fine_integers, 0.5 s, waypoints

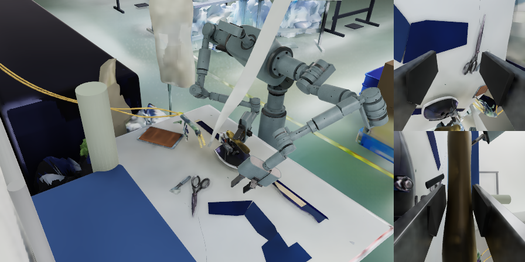R 292 212 133, 87 49 -3, 3 1 100, 34. L 507 498 150, 31 -48 -82, 70 -47 54, 56. Camera 1268 1301 1185, -46 -68 -56, -83 56 0
29218,21248,13275,9426,16034,15597,3388,50718,49756,15033,22748,11154,970,5587

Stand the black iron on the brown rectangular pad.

27186,16828,15222,6499,16295,18484,0,50698,49757,15030,22753,11158,954,5524
